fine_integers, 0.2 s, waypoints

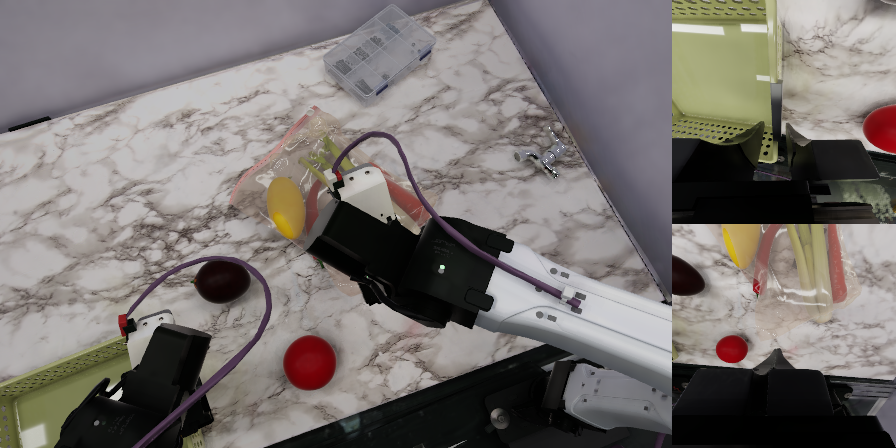R 252 -97 161, 45 3 -89, 10 -100 1, 0. L 170 224 75, 25 19 -95, 6 -98 -18, 36. Camera 143 -10 743, 31 -10 -95, -33 -94 -1
25222,-9705,16091,-30439,-1532,-7229,0,17037,22425,7484,-29320,-490,-3784,3613

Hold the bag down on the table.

24753,-8567,15748,-30384,-1480,-7267,0,16593,21824,8478,-29519,-474,-3507,3652
